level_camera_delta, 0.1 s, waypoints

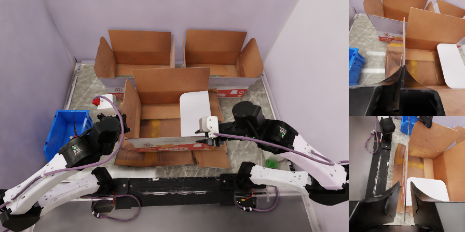R 103 632 288, -89 45 7, -7 -30 95, 30. L -171 665 387, 6 30 95, 97 -22 1, 2. Camera 943, 3 86 50, 100 -4 0

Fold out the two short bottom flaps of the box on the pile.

R470470500499513497541 L500500500499500502498
